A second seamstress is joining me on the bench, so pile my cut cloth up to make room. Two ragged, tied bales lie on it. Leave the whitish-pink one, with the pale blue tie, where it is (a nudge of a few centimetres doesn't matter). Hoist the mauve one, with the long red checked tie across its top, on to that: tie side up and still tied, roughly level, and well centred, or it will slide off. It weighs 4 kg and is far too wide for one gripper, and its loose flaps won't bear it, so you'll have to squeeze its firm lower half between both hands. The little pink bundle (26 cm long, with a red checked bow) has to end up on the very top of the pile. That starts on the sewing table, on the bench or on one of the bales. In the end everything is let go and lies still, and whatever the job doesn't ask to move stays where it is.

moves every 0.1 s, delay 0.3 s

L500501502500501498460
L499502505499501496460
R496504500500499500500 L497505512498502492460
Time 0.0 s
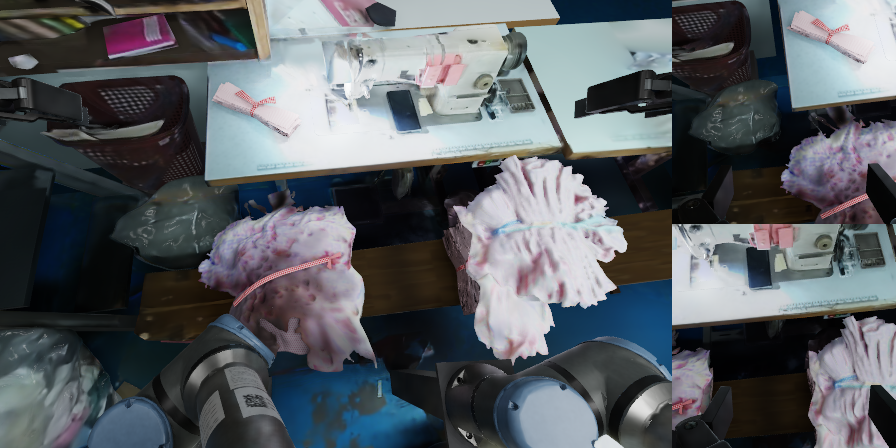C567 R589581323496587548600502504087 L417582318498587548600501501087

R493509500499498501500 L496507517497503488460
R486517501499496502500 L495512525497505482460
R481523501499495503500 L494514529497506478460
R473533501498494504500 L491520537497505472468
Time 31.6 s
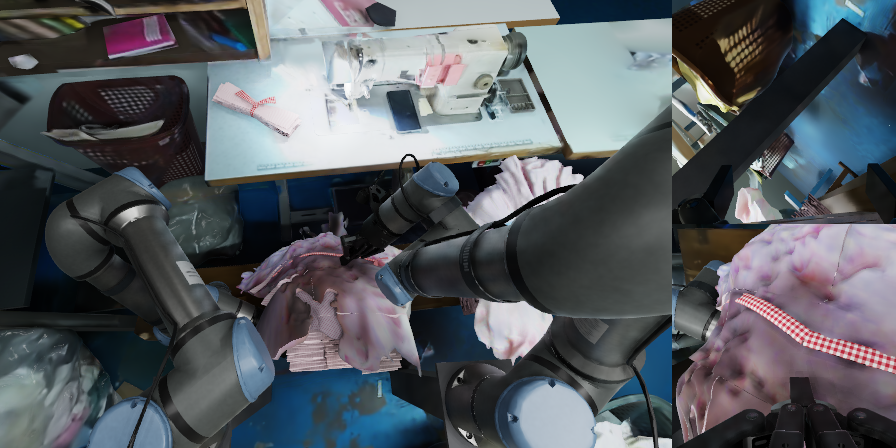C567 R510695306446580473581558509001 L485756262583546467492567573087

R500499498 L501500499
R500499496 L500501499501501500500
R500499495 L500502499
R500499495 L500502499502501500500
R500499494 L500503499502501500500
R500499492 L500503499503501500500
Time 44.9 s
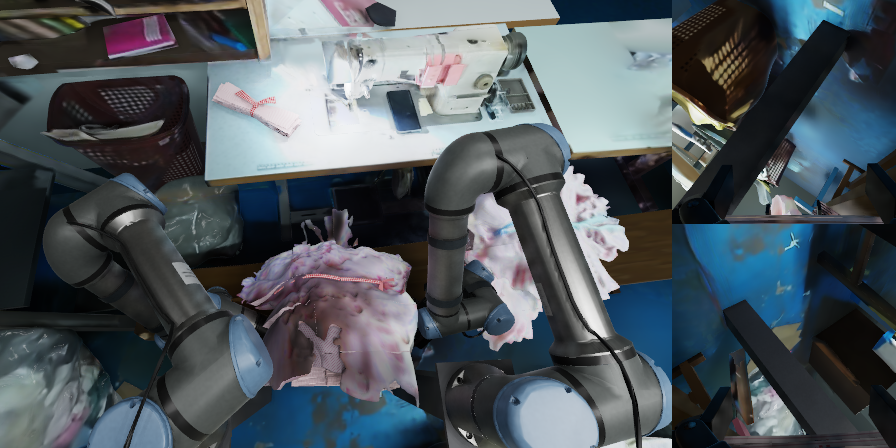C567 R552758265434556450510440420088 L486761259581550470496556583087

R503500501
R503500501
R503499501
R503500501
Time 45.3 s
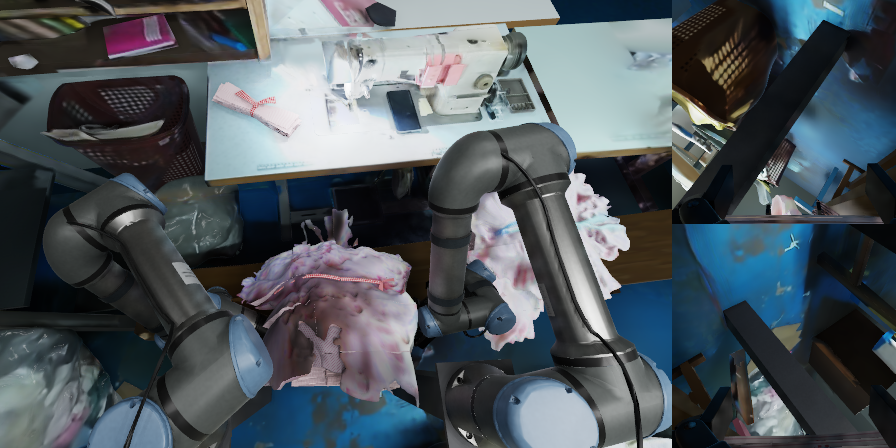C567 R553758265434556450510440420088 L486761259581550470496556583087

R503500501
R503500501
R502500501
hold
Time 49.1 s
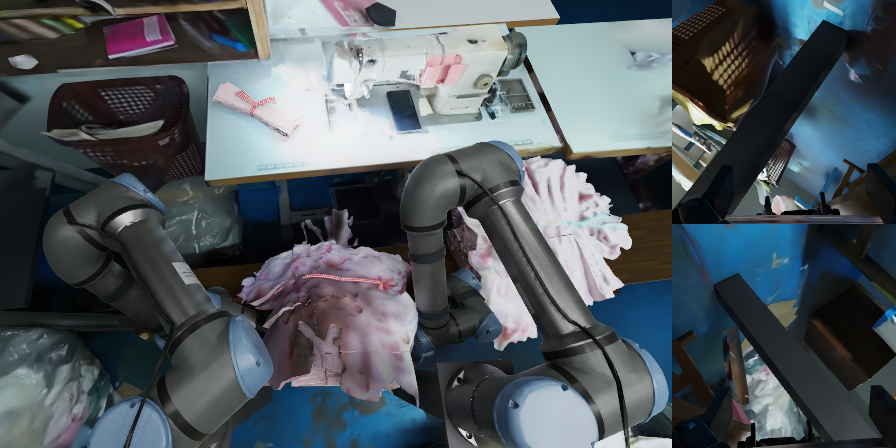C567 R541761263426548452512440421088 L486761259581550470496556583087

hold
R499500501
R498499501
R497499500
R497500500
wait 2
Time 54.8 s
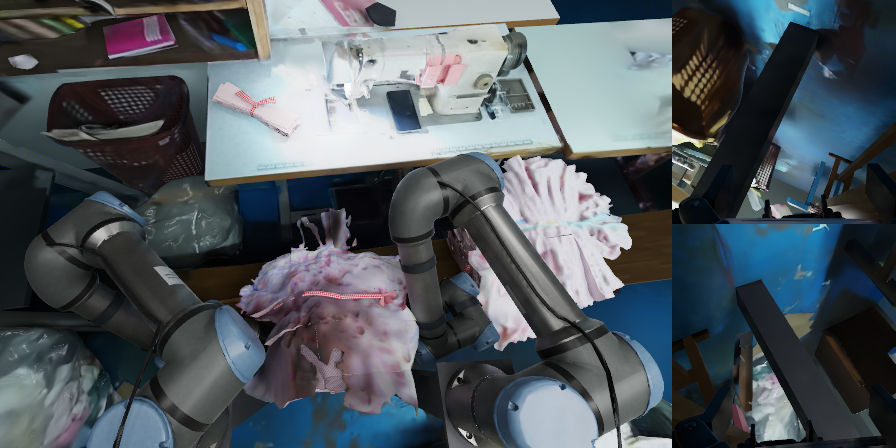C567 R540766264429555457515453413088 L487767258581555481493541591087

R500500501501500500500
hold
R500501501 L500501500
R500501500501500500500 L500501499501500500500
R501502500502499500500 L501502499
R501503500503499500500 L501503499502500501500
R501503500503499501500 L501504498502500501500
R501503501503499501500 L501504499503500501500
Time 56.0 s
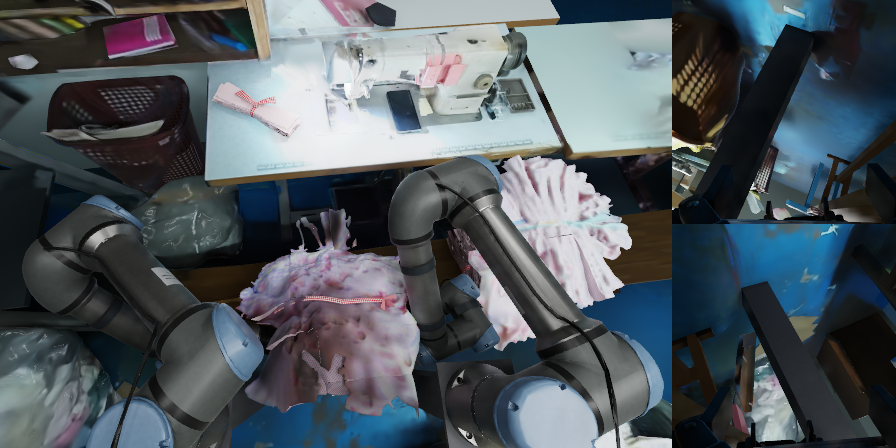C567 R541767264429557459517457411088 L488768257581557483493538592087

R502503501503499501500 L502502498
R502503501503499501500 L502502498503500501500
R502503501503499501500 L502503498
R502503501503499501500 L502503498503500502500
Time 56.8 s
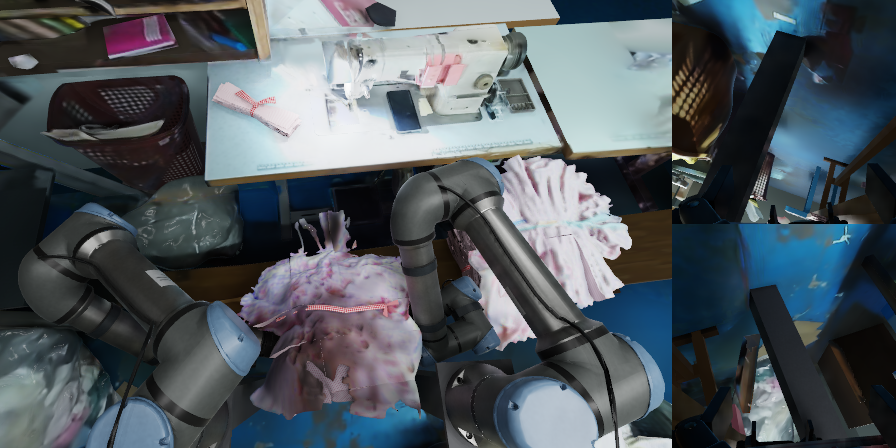C567 R542769264429559462520464409088 L489771256579560486492532594087

R502505501504499501500 L503505497502500501500
R502504500503499501500 L502504498503500502500
R502503501503499501500 L502503498502500502500
R502501501503500501500 L502500500503500501500
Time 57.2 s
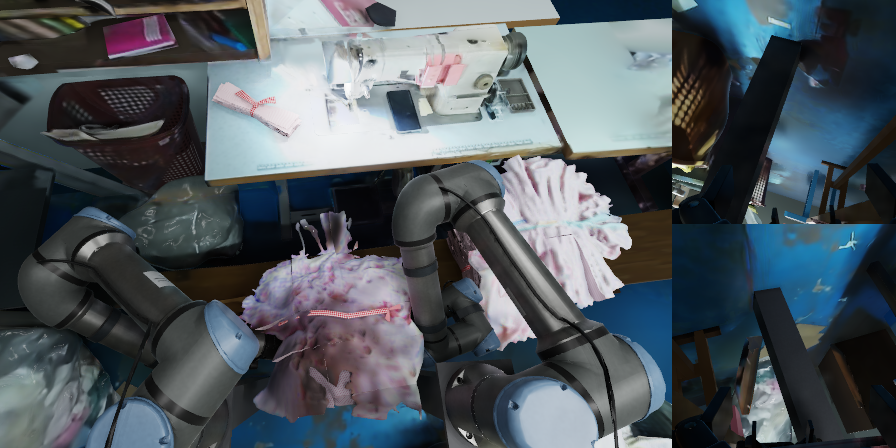C567 R543771265429560463521468408087 L490772255578562488491529595087

R501500502503500501500 L502499500
R500497502 L501497501503500501500
R500496502502500501500 L501495500
R499495502 L501495501
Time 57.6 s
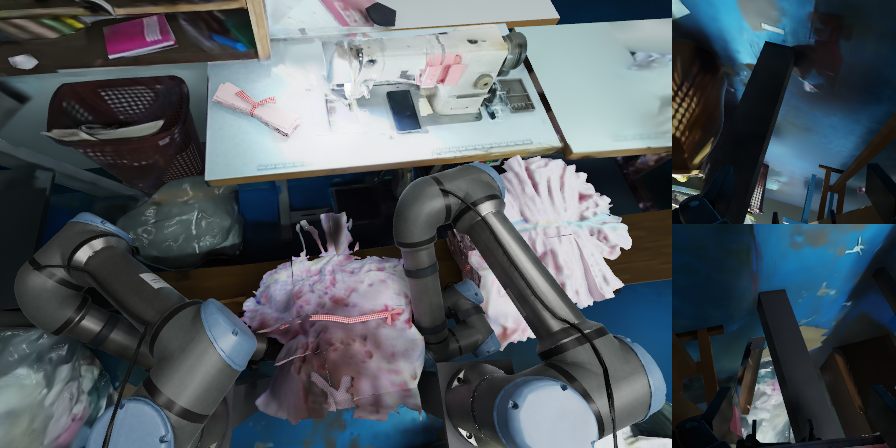C567 R544772265428560465522472407087 L490774255576564490490526596087

R499495502502500501500 L500496501
R499496501 L501497501501500500500
R499497501 L501497500
R499498501 L501497500
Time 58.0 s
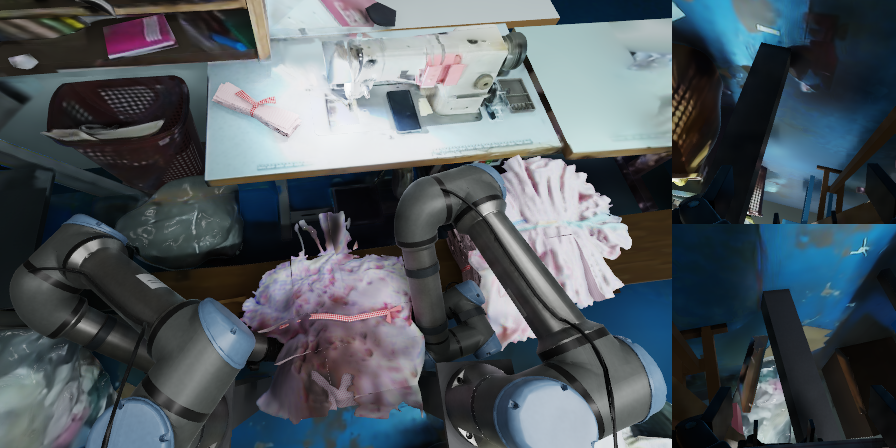C567 R544772265428561466522474406087 L490773255575565492490524597087

R499498501 L501497499
R499498501 L502497500
R499498501 L502497500
R499498501 L502497500
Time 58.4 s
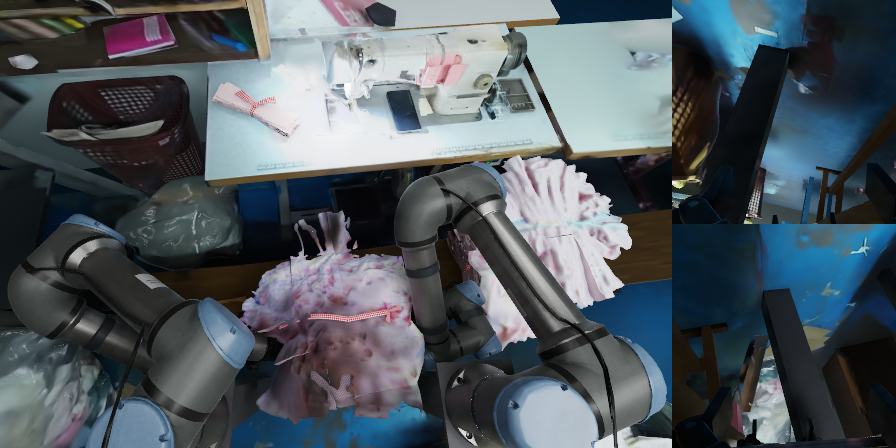C567 R544771265428561467522475406087 L490773255575566492490523597087

R499498501 L502497500
R499498501 L502497500
R499498501 L502497499
R499498501 L502497500
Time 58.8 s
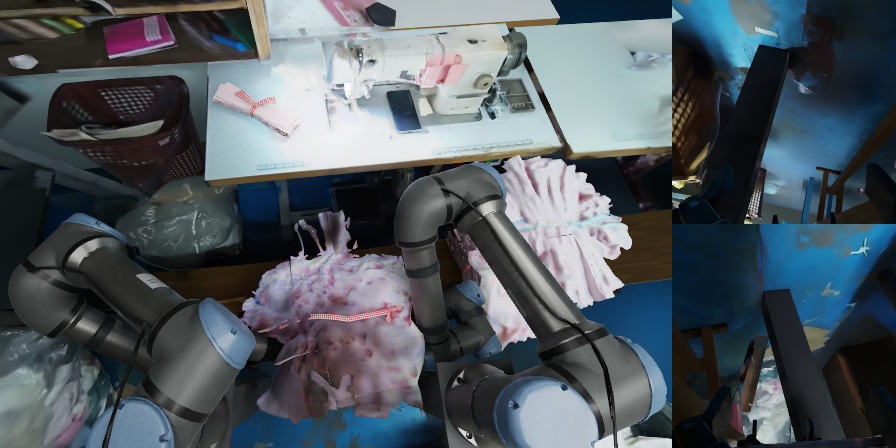C567 R544771265428561467522475406087 L490773255575566492490523597087

R499498501 L502497500
R499498501 L502497500
R498498501 L501497500
R498498501 L501497500
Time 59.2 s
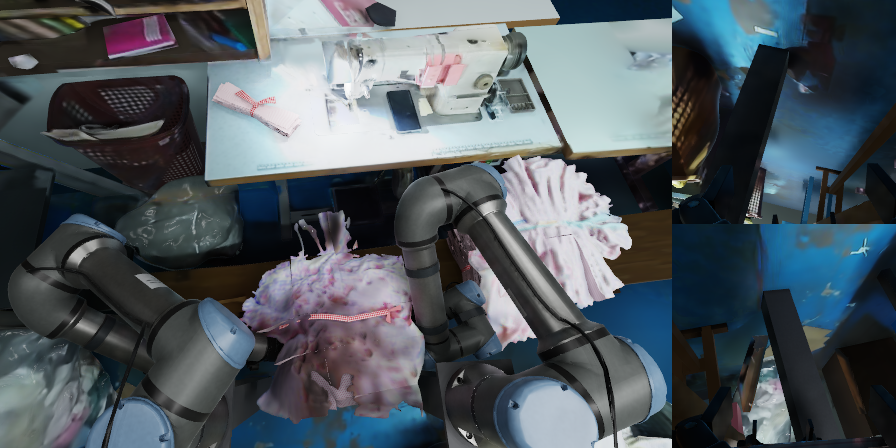C567 R544771265428561466522475406087 L490773255575566492490523597087

R498497501 L502497500
R499497501 L502497499
R499496502501500501500 L502496501
R498495503 L501495502501500498500
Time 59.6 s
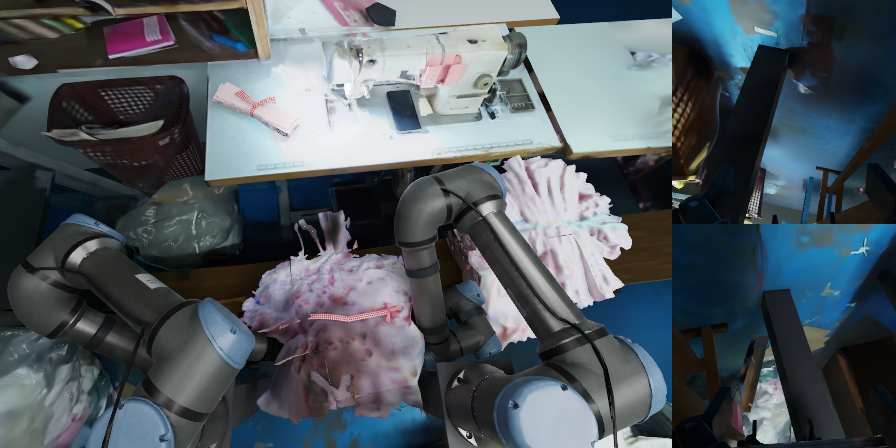C567 R544771266428561466522475406087 L490773255575566492490523597087

R498493504502500501500 L501493503
R498492505 L501492504502500498500
R498491505503500501500 L501493504502500499500
R498491505503500501500 L501492504502499498500
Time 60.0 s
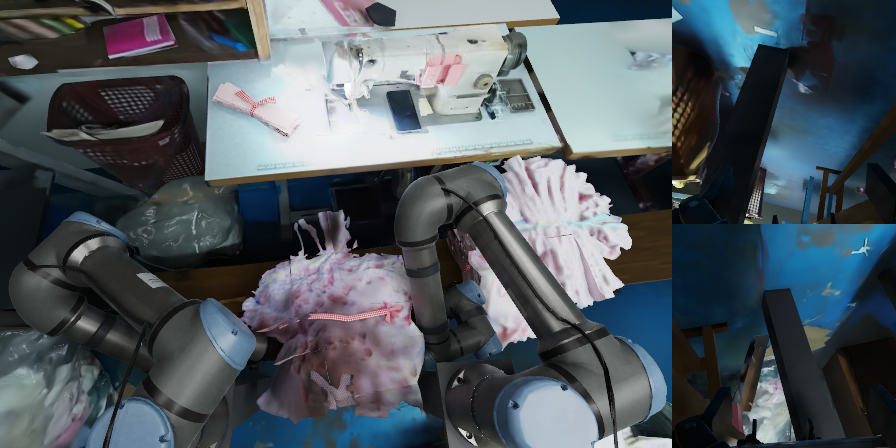C567 R544771266428561467522475406088 L490773256575565492490522597087

R498492505 L501493503
R499494504 L501494502502500498500
R499496503 L503494501
R499497501 L503494501
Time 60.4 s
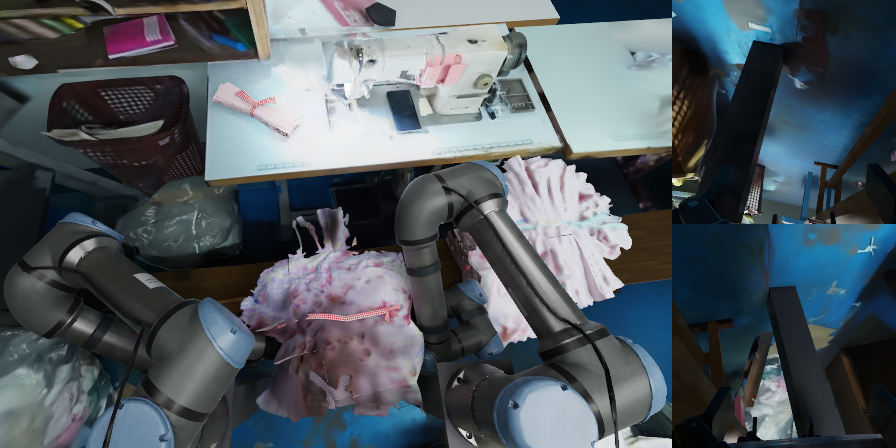C567 R544768267428562469522478405088 L489771257576565494490520597087

R499498501 L503495499
R500500500 L500500500500500500500
R500500500 L500500500
hold
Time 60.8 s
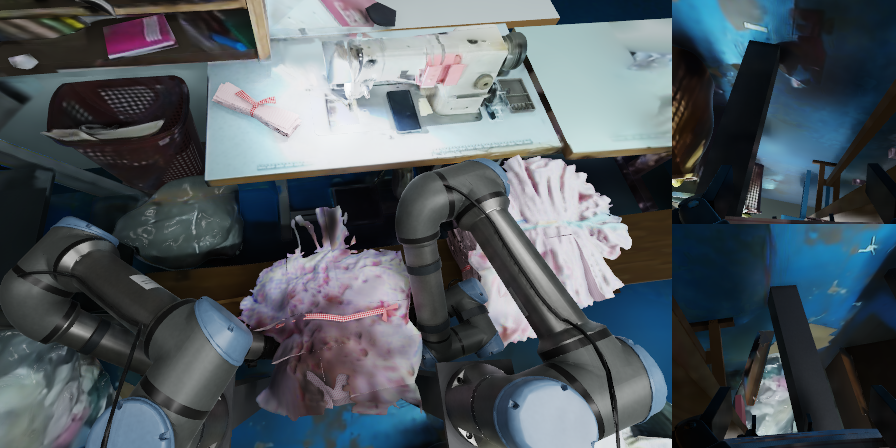C567 R544767268428562469522478405088 L488772258576565495490518598087

L499501500
L500504496
L500504496
L500504498
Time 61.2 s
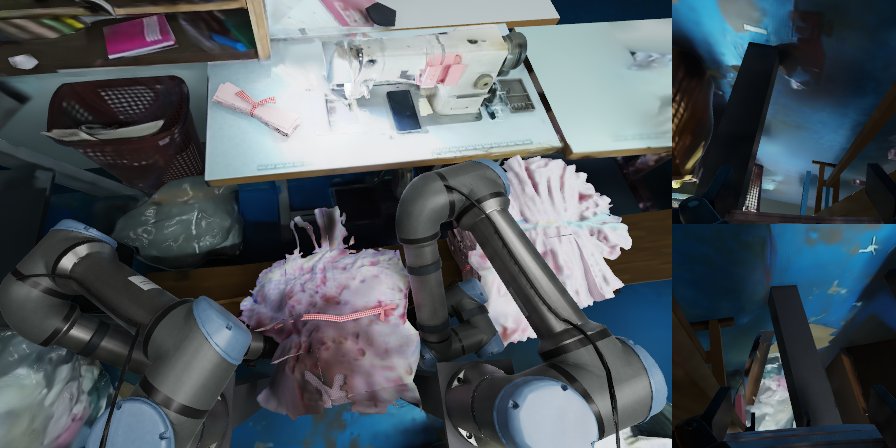C567 R544768268428562469522479405088 L488772258576565495490519598087

hold
hold
hold
hold
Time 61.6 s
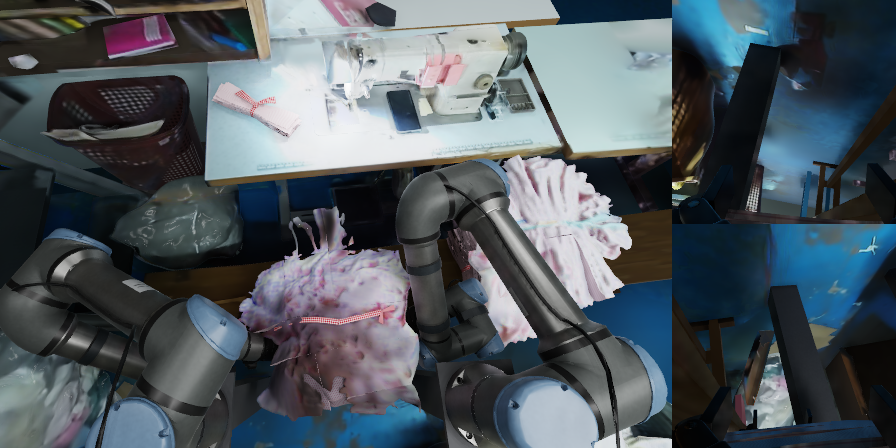C567 R544768268428562469522479405088 L488773257576565495490519598087

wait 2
R500500500
R500501500 L500501500
R500503500 L501501500
R500504500500500499500 L501502500
R501504500 L502502499
R501504500 L502502499
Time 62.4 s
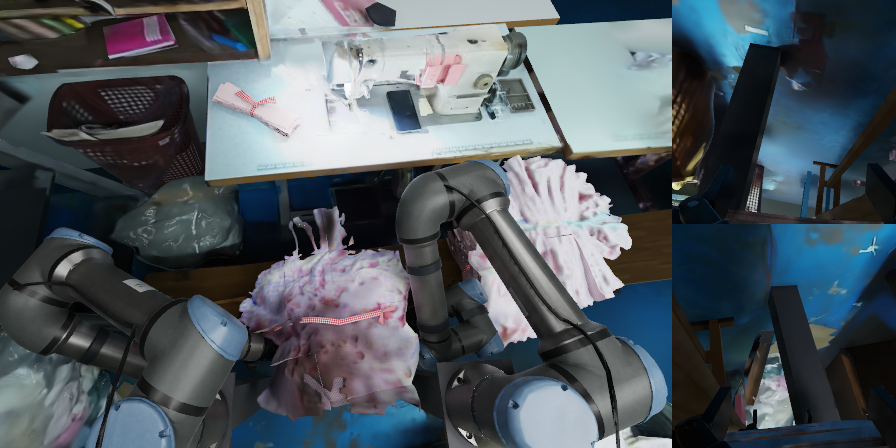C567 R544768268428562469523479405087 L488774257576565495490519598087

R500503500 L502501499
R500503499501500500500 L502501499
R500502499 L502501499
R500503500 L502501499500501499500
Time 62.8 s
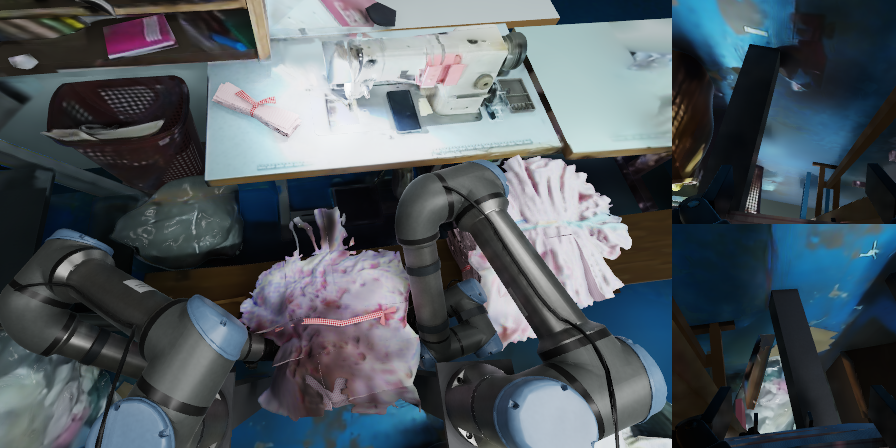C567 R544770268428562469522479405087 L488774257576565495490518598087

R500502500
R500503500 L501502500
R500500500 L500500500
R500500500 L500500500
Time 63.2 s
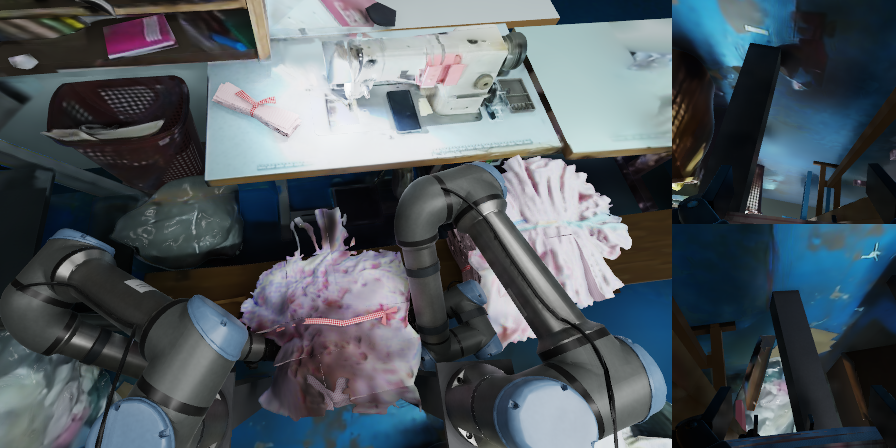C567 R544770268428563470522480405087 L489774257576564495491519598087

R500494500 L494497501
R498493500 L495497501
R498494501 L497497501
R499498501
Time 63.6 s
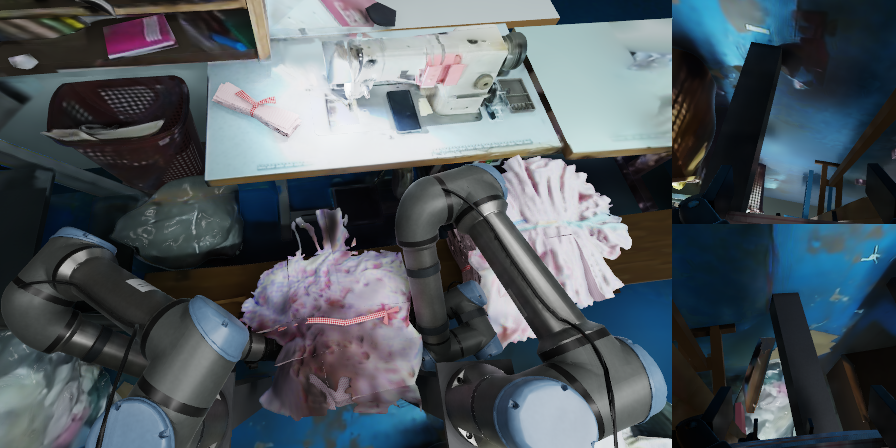C567 R545771267429563470522480405087 L489774257576564495491519598087

R499498501
R499498500
R499498500
R499498500
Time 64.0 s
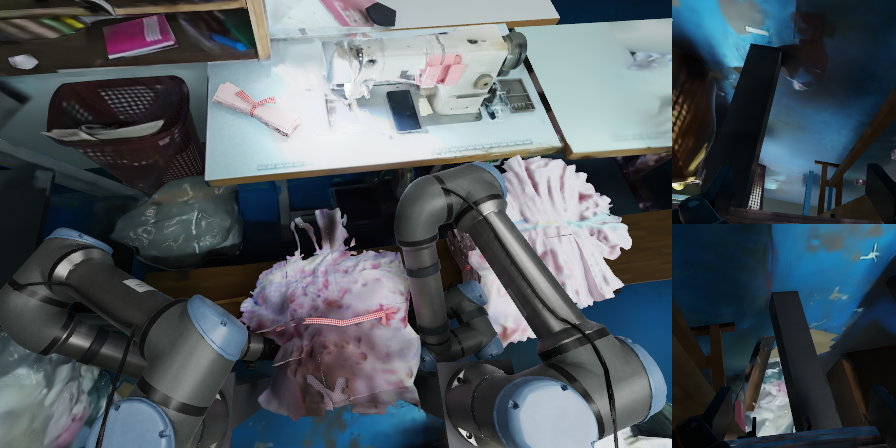C567 R545770267429563470522480405087 L488774257576564495491518598087

hold
L500498500
L501497500499499499500
R499498499498500501500 L501496500499499498500
R499498499 L501496499499499497500
R499498499497500502500 L501495499499500497500
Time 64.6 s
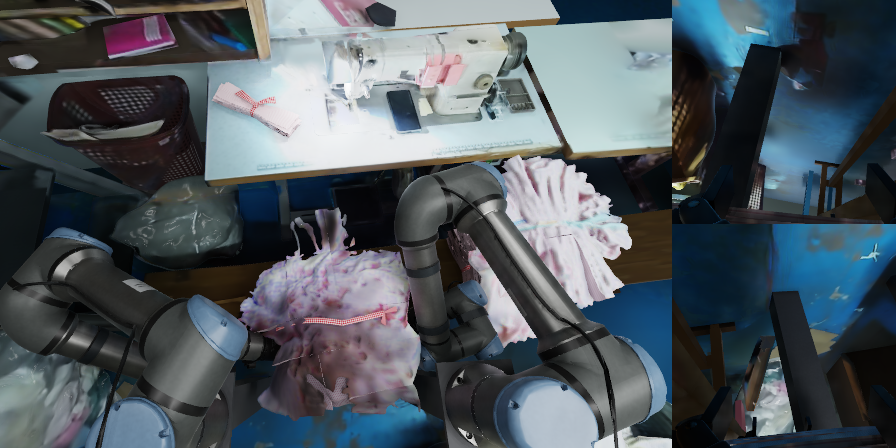C567 R545770268428563470522480405087 L488774257576564495491518598087

R498498500498501502500 L501496499499500497500
R498498500497501502500 L501495499499500497500
R498498499497501502500 L500496500499500497500
R498498498497500502500 L500496499498500497500
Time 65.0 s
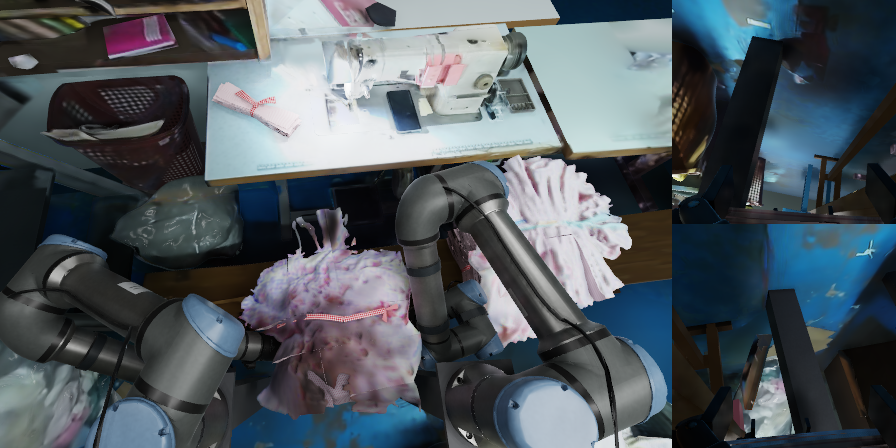C567 R545770267428562468523477405087 L488772257578562495491520598087

R498498499498501502500 L500496499498500496500
R498498499498501502500 L500496499499500497500
R498498499497501502500 L500495499499500497500
R498498498498500502500 L500496499
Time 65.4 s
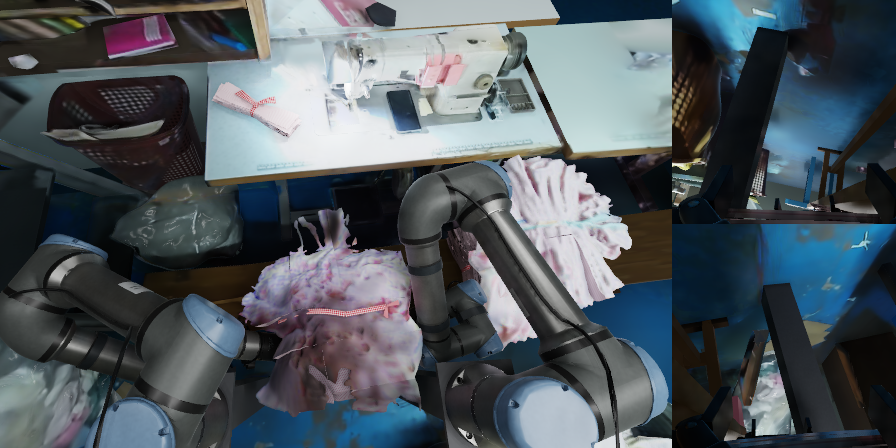C567 R544770266427559466522474406087 L488770257581559493492522597087

R498498499498500502500 L500496499498500497500
R498498500 L501497498
R498498499498500502500 L501496498498500497500
R498498500 L501497499
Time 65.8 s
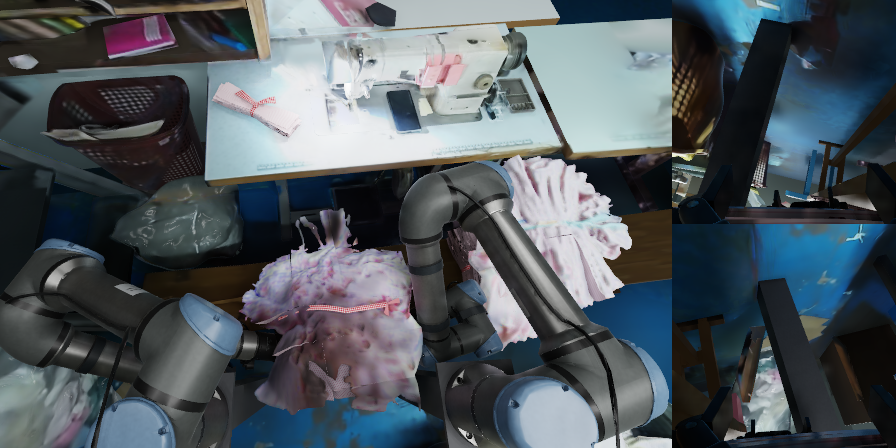C567 R544769265425557465522472407087 L487769257582556493492524597087

R499498500 L501496499
R498497501499501501500 L501497499499500498500
R498497500 L501496499
R498497500 L501496499499501497500
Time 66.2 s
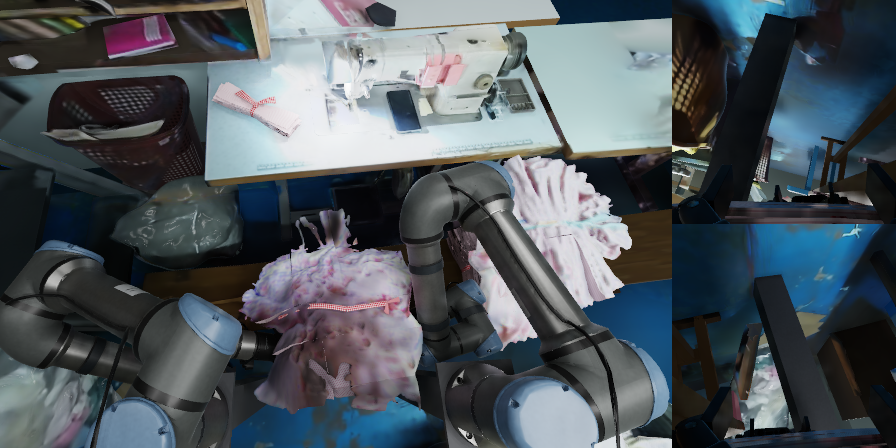C567 R543769265425555464523470407087 L487768256584554492493526596087

R499498500499500501500 L501497499
R498498499 L501496499
R498498499499500502500 L500496499499500499500
R498498500499501502500 L500496499499500498500
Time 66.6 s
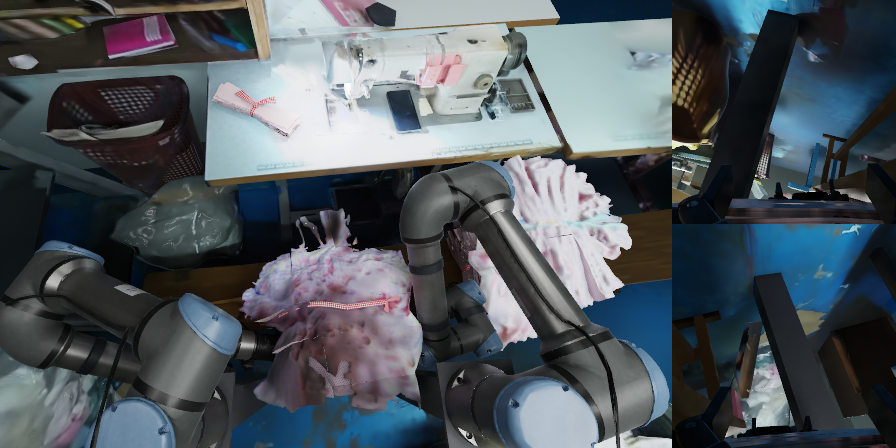C567 R543769265424555464522469407087 L487767256585553491493527596087

R498498500 L501496498
R499499499 L501496499
R499499499499500501500 L501496499499500498500
L501496499
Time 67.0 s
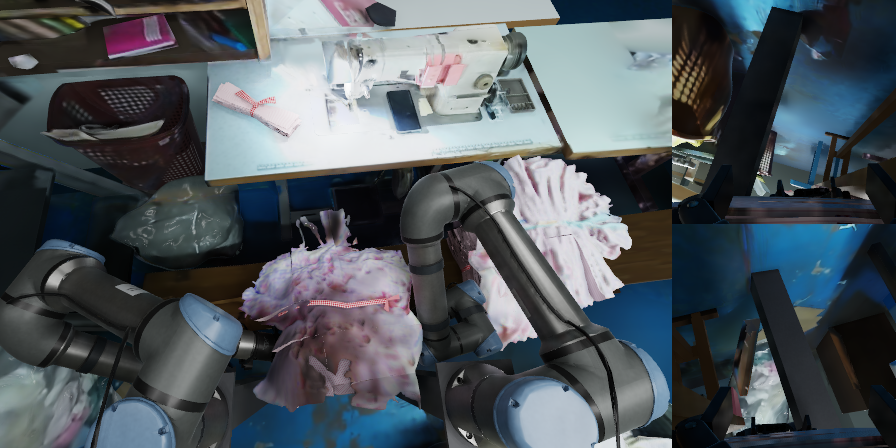C567 R543769264423553463522468408087 L487766256585551490494528596087

L501497499
L501499499
hold
hold
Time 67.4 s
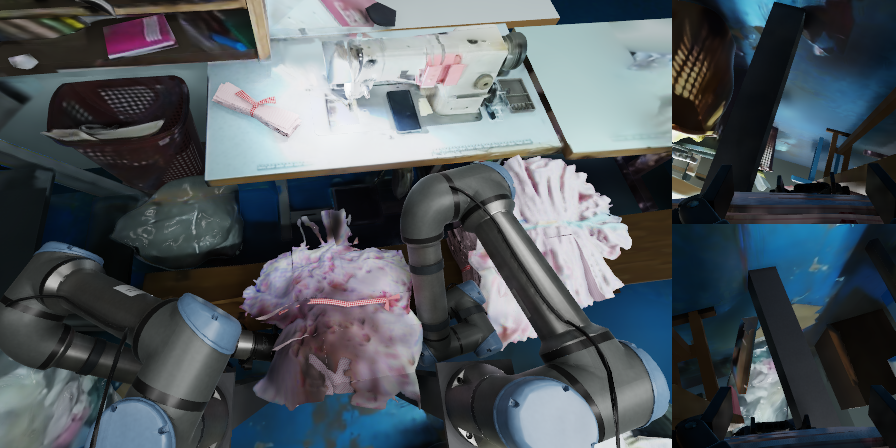C567 R543769264423552463522467408087 L487766255586550490494529596087

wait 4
L502499499499501500500
L502499499499502499500
L502499499498503499500
R500500500 L500500500500500500500
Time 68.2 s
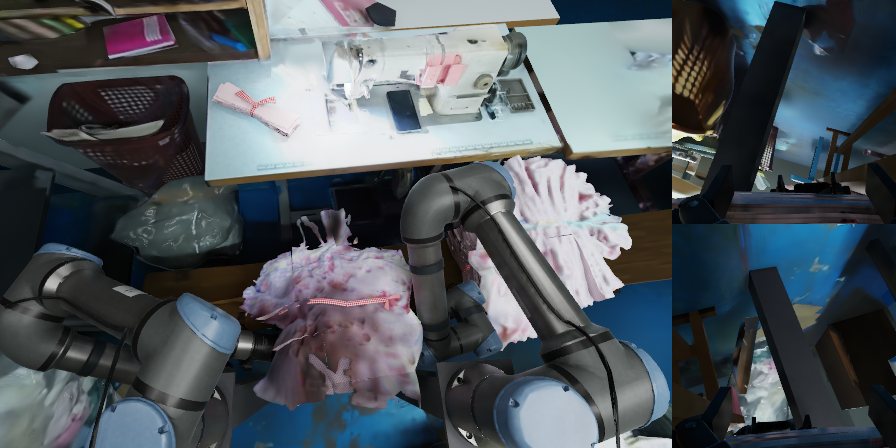C567 R543769264423552463522467408087 L487766255586550490494529595087

hold
L495499504
L496499503
L497499503
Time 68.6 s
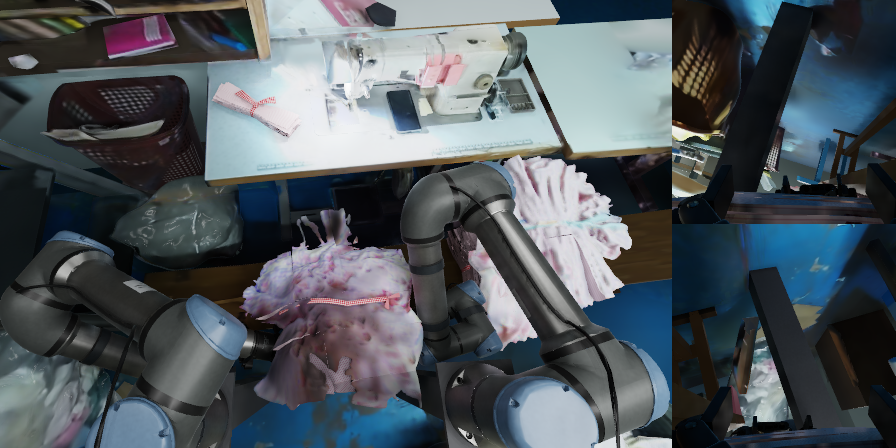C567 R543769264423552463522467408087 L487765255586549488496530595087

hold
hold
hold
hold
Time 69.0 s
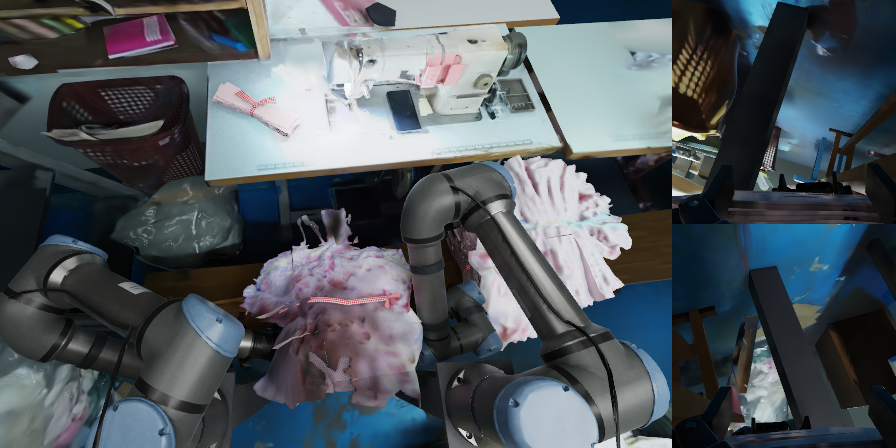C567 R543768264423552463522467408087 L487765256586549489495530595087

R500500500499501499500
R500499500498501499500
R499498500497502498500
R499497499497501499500
R498497499497502499500
R499497499497501500500
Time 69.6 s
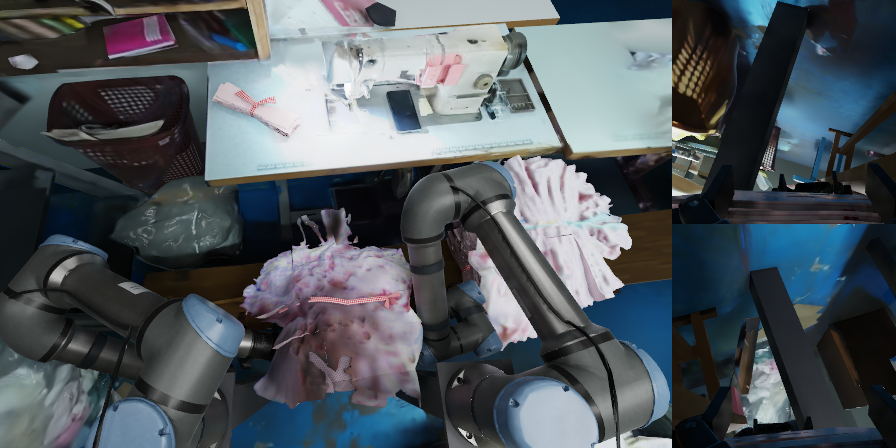C567 R543769264423552463521466408087 L487765256586549489495530595087

R499496499496501499500
R499495499495501499500
R499494500495501499500
R499494500495501500500
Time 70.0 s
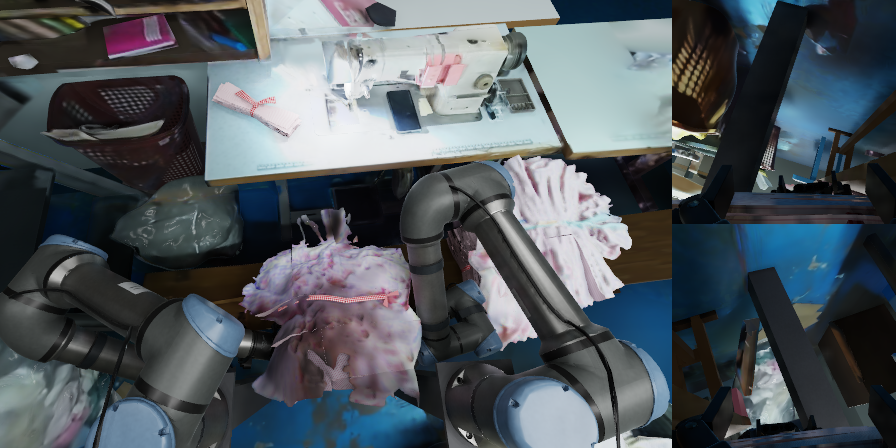C567 R542768264423552463519463409087 L487765256586549489495530595087

R499493500495501500500
R500495500496501500500
R499495500497501500500
R499497500
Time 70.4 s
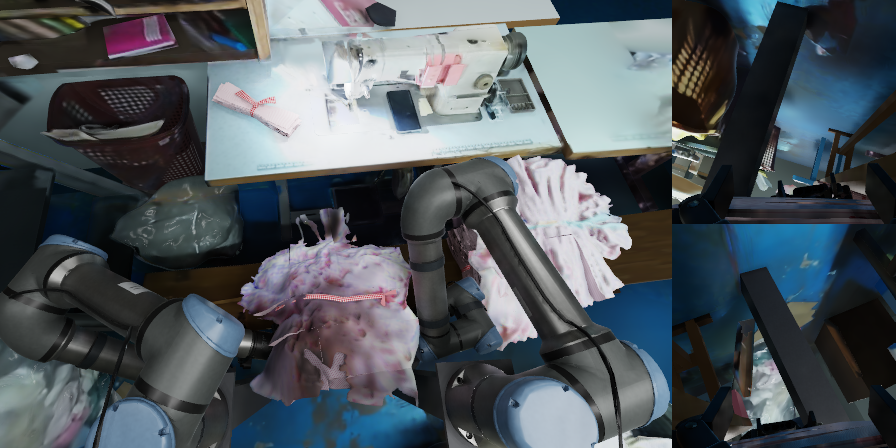C567 R542767264424551460518457411087 L487765256586550489495530595087

R499497500
hold
hold
hold
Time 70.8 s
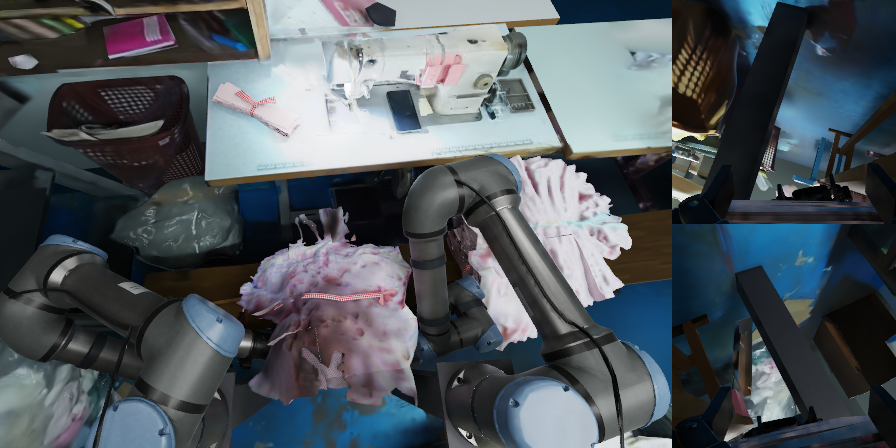C567 R542766264423550459517454413087 L487765256586550489495530595087

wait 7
R499500500
R499500499 L499501501
R498501499500500501500
R497502497500499502500 L499501501501500501500
R497502497 L499501500
R497502496501499502500 L499501500502501501500
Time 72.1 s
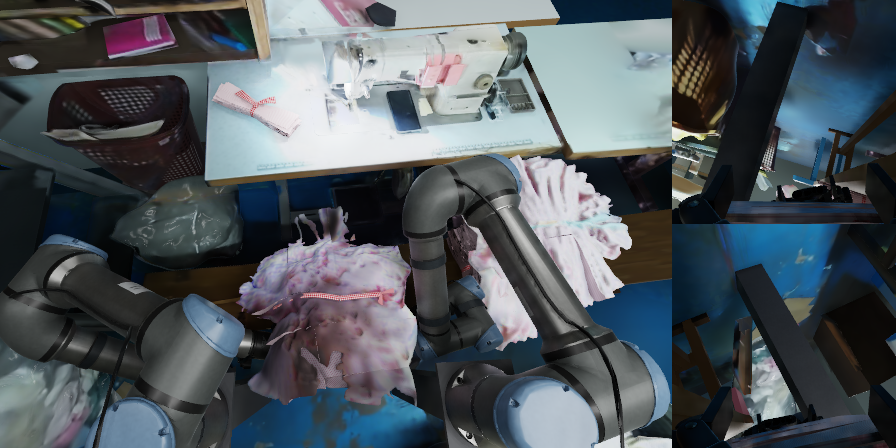C567 R542765264423549460517454413087 L486765256586550489495530595087

R497502497 L500501500
R497502497501499502500 L500501500501501501500
R497501498
R498501498501499501500 L500500500501501501500
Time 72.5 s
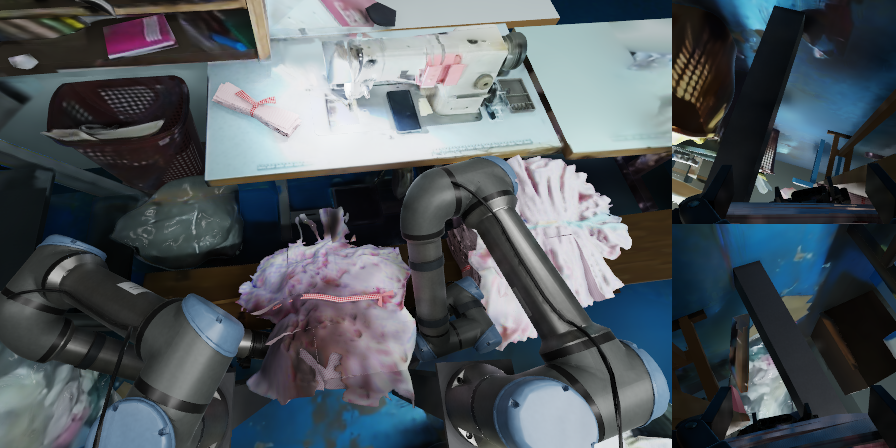C567 R541766263422548459518455412087 L486766256585551489495528596087

R498502498 L500500501
R498501498501500501500
R498502498 L500499500
R498501498501500502500 L499500500501500501500
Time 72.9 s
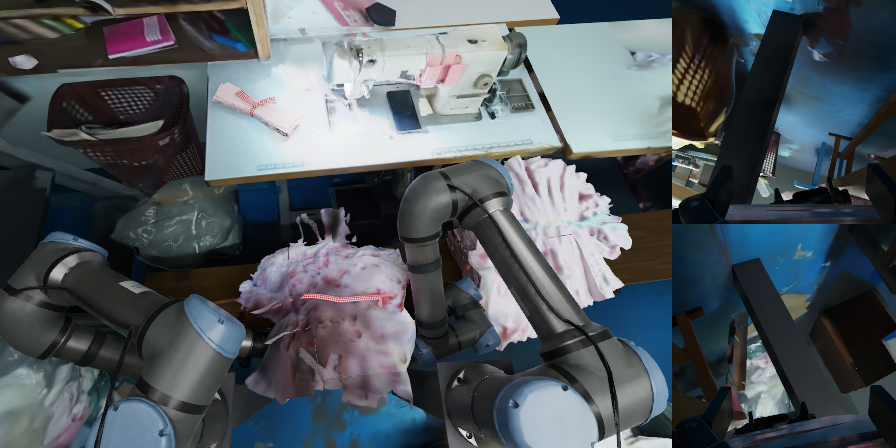C567 R540766263422547459520456412087 L486766256585552489496527596087

R498502498
R498501498 L500501500
R498501498501499501500 L500501501501501500500
R498502498 L499501501
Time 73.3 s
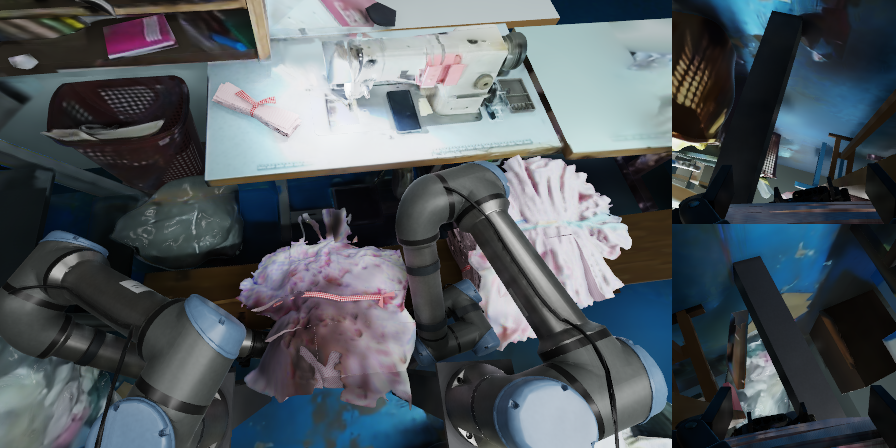C567 R540766262421547460520458412087 L485766256584552489496527596087

R498502498501499502500
R499502498 L499500500501500501500
R500502499
R500502499501500500500
